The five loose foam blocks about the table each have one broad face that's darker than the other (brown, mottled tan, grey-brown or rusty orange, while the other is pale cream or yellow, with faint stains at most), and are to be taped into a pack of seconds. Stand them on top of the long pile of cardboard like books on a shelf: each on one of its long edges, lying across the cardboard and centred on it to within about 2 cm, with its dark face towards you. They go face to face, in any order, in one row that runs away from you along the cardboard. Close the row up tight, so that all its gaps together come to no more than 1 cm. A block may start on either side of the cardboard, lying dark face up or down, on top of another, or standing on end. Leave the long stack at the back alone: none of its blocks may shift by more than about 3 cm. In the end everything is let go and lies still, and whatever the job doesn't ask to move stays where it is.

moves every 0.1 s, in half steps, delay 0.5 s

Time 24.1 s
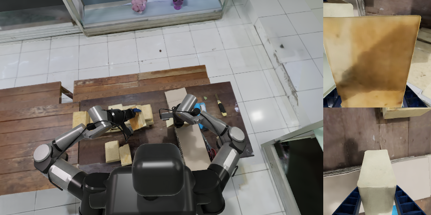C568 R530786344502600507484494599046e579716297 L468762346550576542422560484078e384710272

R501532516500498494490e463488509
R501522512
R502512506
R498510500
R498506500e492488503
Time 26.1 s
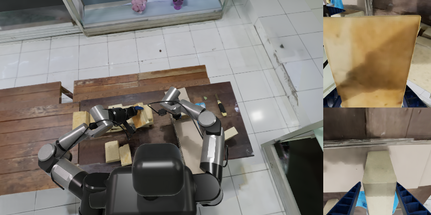C568 R532792355524597505477500597058e558703308 L468762347550575543423561483078e385713273

R453448486483546535500
R447452482481548539500
R446454477479550538500
R446454475475548536500
R446454475473548536500e539496489
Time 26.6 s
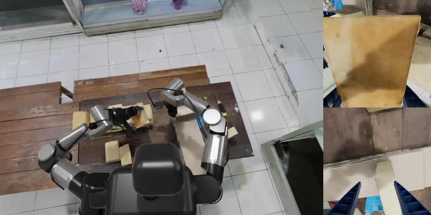C568 R521777350500600491503509600058e561695308 L468762347550575543423561483078e385713273

R446454477473548536500e545498486
R454456476473546532500
R450458474471544532500
R450458474471542532500
R458464478476536526500
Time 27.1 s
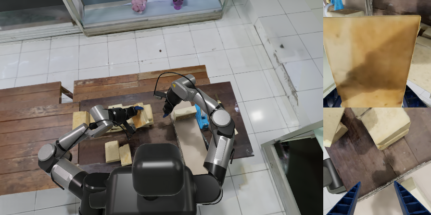C568 R505765344460589479538537585058e569694306 L468762347550575543423561483078e385713273

R467470481478528520500
R477480486485518515500
R485486491491512511500
R494492496496506506500
R500496498
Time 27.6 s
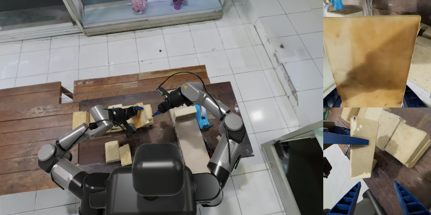C568 R492754338430569482552567553058e580696302 L468762347550575543423561483078e385713273

hold
hold
R490506497500500500520
R480514494500500500520
R461530489498500500511
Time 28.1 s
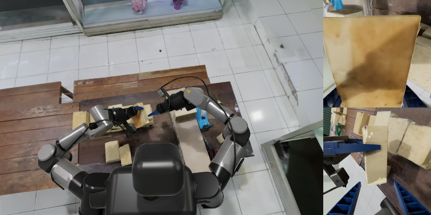C568 R489752336423561484551575543058e584698299 L468762347550575543423561483078e385713273

R449540488
R447544486
R453540488
R467530491
R476520494
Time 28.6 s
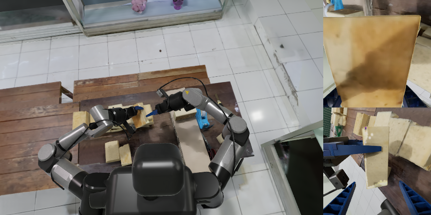C568 R485754336422561485551575542077e582699300 L468762347550575543423561483078e385713273

R490510497
R496504498
hold
hold
R500502500502500498460
